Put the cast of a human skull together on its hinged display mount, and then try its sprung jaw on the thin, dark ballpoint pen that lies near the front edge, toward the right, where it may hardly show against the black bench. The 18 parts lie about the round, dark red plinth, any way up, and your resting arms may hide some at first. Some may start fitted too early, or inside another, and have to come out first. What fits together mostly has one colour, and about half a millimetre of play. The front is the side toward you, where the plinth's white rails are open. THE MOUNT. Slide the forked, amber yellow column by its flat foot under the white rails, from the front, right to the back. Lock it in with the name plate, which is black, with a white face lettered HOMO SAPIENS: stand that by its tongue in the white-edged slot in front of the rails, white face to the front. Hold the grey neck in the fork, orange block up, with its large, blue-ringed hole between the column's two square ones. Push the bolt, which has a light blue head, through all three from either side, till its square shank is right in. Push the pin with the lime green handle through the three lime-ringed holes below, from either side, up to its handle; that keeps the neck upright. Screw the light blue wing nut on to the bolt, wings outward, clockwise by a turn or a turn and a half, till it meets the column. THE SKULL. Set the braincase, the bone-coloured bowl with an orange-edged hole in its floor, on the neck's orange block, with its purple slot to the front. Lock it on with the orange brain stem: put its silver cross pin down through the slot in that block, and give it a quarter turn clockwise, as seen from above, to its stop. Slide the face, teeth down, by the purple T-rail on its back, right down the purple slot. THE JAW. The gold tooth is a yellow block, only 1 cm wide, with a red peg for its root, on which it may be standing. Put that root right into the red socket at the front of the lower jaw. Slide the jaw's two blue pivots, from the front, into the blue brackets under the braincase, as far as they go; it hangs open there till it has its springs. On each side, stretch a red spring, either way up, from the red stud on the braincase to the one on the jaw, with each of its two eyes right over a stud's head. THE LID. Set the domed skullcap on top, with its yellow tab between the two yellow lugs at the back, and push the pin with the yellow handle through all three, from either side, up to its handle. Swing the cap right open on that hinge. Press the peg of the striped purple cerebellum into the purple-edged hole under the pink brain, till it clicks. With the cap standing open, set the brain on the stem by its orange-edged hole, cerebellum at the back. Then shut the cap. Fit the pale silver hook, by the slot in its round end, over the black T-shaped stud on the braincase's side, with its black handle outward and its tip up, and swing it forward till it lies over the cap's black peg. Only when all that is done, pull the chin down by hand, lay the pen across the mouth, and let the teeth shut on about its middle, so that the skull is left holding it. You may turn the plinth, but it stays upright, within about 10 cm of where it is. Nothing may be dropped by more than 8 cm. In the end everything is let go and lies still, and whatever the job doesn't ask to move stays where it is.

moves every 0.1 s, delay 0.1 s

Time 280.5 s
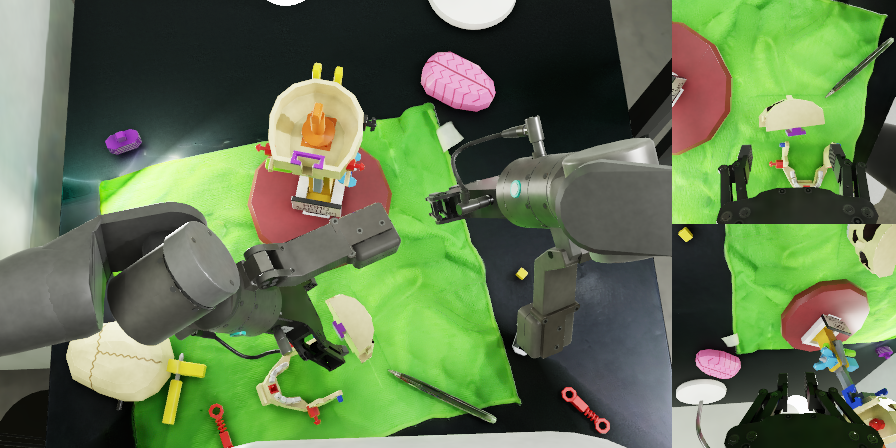C572 R529683313468590530410481460016e616585271 L500698284537592509543492410072e398622262

R508508497500497500500 L511498500501497506500e520494525
R508508497500495500500 L508499502502495509500
R511510496500495500500 L512498502502496509500
R509508498e510513490 L510498501501497507500
R509508497500497500500e511515490 L506498501501499503500e513490514
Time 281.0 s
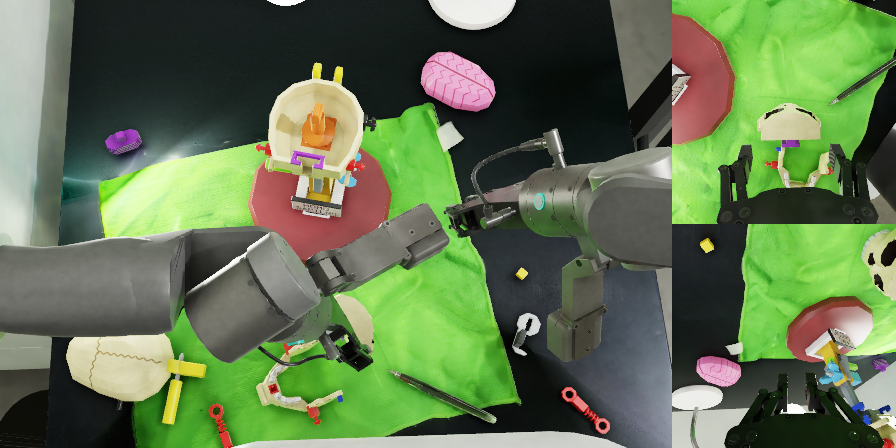C572 R533688311466590528413481454016e621590267 L504698284523596514551500414072e409623273

R509508497501496500500 L502499501e504489507
R511509497501496500500 L500500501
R508508497501497499500
R509508497501497499500
R509509496501496500500e509512488
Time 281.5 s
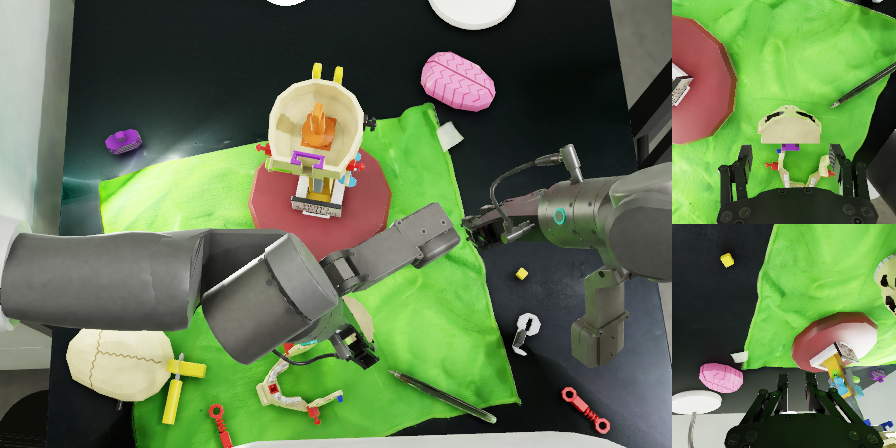C572 R538692310464589528416483448016e625594263 L505697284522597515552501415072e412620276

R511510495501496500500e511514486 Le501492503
R508507497501497500500 Le501491504
R508507497502497499500
R509509496502496499500
R510510494502496500500
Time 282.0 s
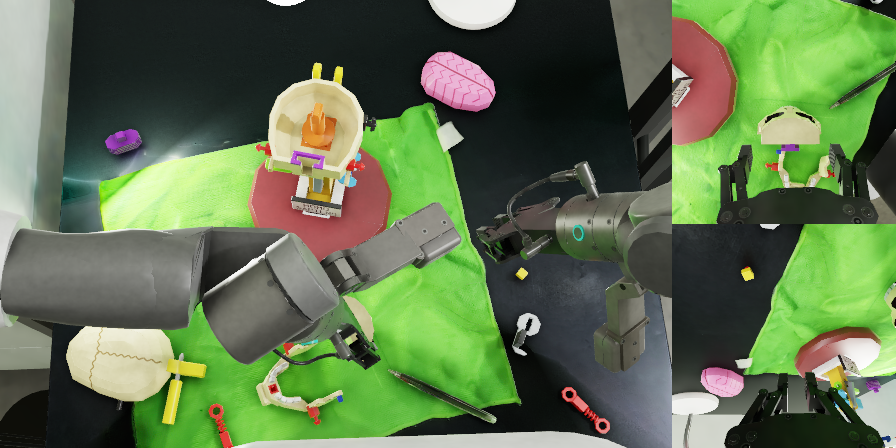C572 R542695309463589528420485442016e628598258 L505697284522596515552501414072e413618277

R508508496e506509489
R508508496502498499500e506510489
R508508496503496499500
R509509494502496499500 Le501493503
R508508495 Le501493503
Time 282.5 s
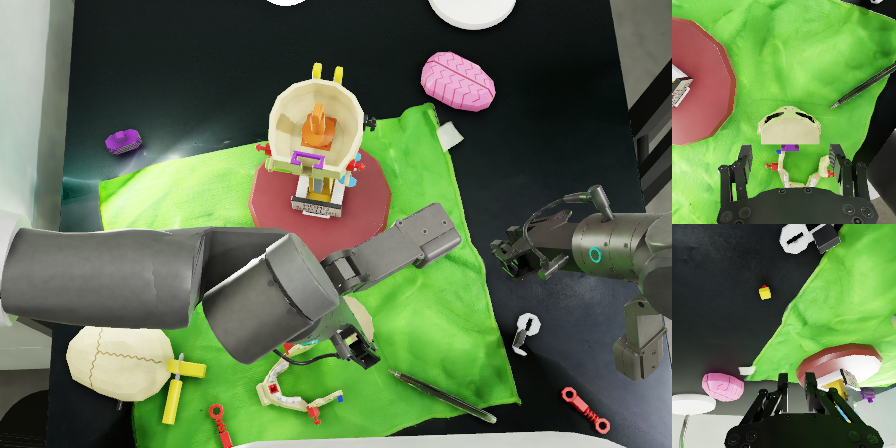C572 R547700306463588530424489436016e630601253 L506697284522596515552501414072e413618277

R508508496502497499500
R510508497503496499500
R510509495502497499500e505507487
R509508496502498499500e505507488
R507507497502498499500
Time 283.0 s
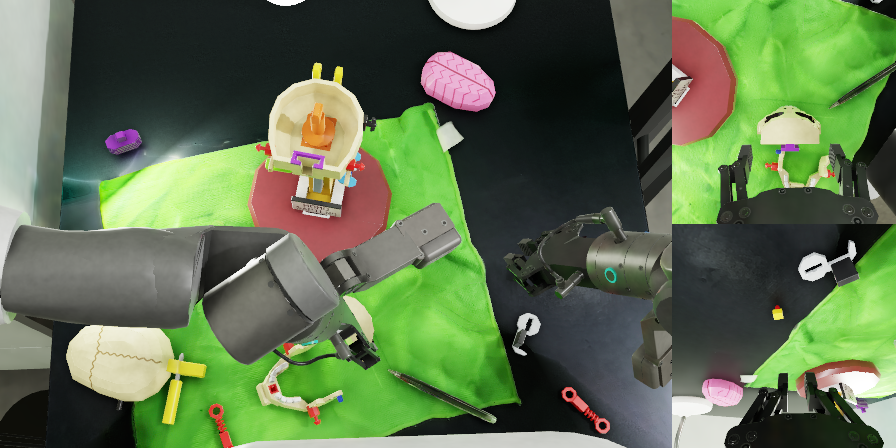C572 R551704304462587531428493431016e632603248 L505697284522597515552501414072e413616277

R507506498502498499500
R507506498502498500500
R507506497501498500500
R507505497501499499500
R505504498502499499500
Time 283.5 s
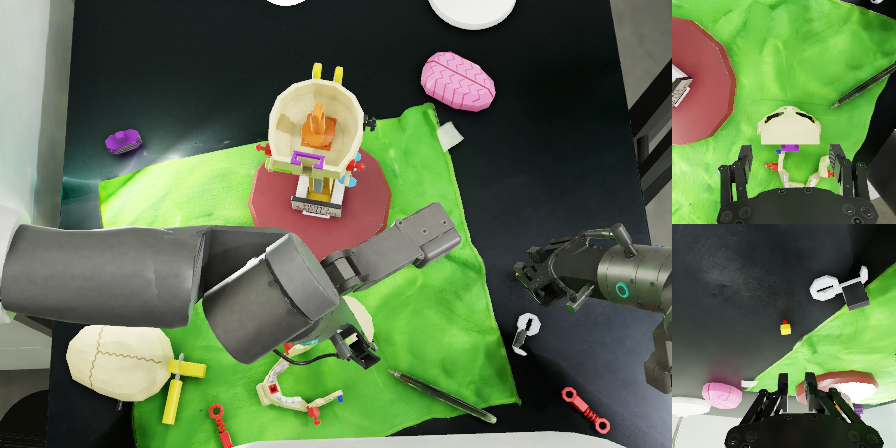C572 R554707303462587532430496428016e633604245 L505697284522597515552501414072e413616278

R504504499
R503503498 Le501495502
R504503499501499499500 Le501494502
R504503499
R504503498501499500500e502504494
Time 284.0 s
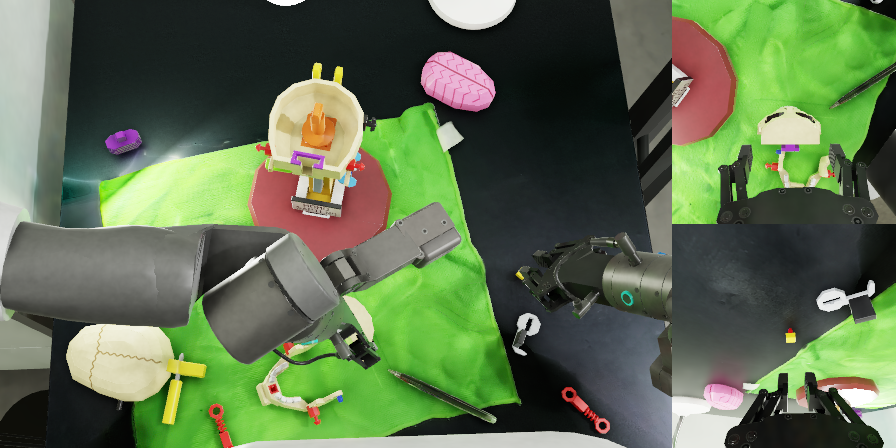C572 R556709302462586533432499427016e634604244 L505697284522597515552501414072e413615278

R504503498e502504493
R503503499501499499500
R503502500
R503502500
R503502500501499500500
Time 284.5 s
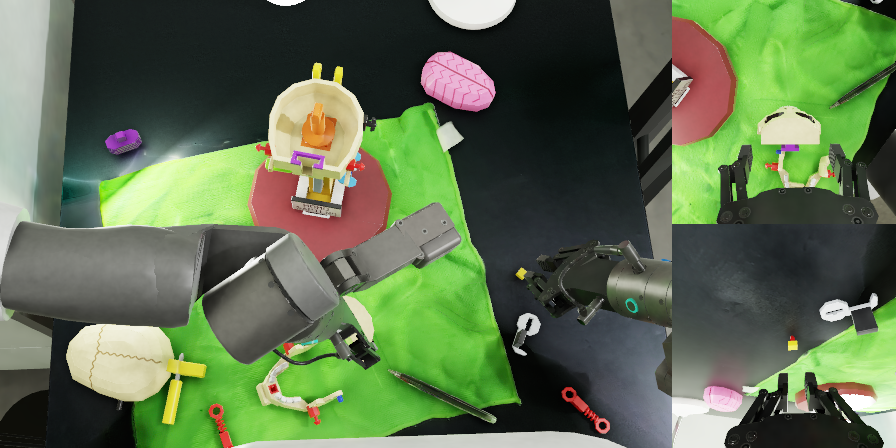C572 R557710302463586534433500426016e634605242 L505697284522597515552501414072e413615278

R503502499
R504503499
R504503499501499499500
R504503499
R502501499
